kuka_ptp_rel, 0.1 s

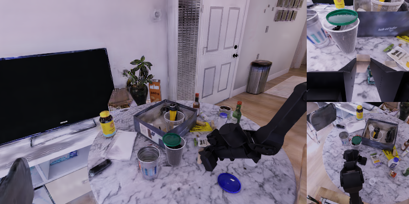R joints 28 107 34 35 23 17, 387 132 99, 82 0 -57, 0 -100 0, 22. Camera 171 609 582, 66 -62 -43, -70 -71 -5

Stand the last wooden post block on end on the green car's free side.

PTP_REL {A1 0.10, A2 1.07, A3 -0.20, A4 1.28, A5 0.09, A6 0.07}
GRIP(17.3)
